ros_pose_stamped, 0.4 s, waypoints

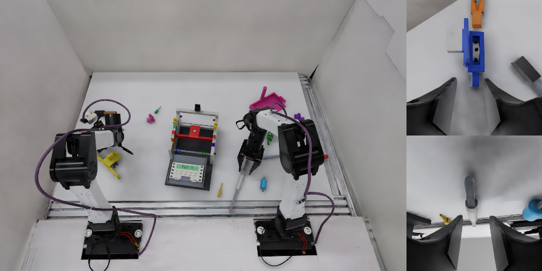R 232 -190 33, -32 13 -94, -39 -92 0, 35. L 368 438 27, 34 78 -53, 86 -48 -16, 39. Camera -170 -14 946, 53 -1 -85, -1 -100 0
right_pose: {position: {x: 0.2325, y: -0.1896, z: 0.0332}, orientation: {x: -0.965, y: 0.194, z: 0.171, w: 0.034}}
right_gripper: {position: 0.0346}
left_pose: {position: {x: 0.3676, y: 0.4385, z: 0.0274}, orientation: {x: -0.772, y: -0.410, z: -0.378, w: 0.304}}
left_gripper: {position: 0.0387}

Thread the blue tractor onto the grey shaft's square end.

right_pose: {position: {x: 0.2286, y: -0.1843, z: 0.0166}, orientation: {x: -0.965, y: 0.194, z: 0.171, w: 0.037}}
right_gripper: {position: 0.0353}
left_pose: {position: {x: 0.3790, y: 0.4493, z: 0.0257}, orientation: {x: -0.766, y: -0.409, z: -0.385, w: 0.312}}
left_gripper: {position: 0.0390}
